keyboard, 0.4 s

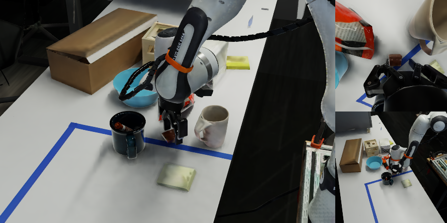R 12 900 1083, 1 100 -2, 44 -2 -90, 72. Camera 920, 0 60 80, 100 0 0

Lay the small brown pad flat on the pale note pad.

> x1
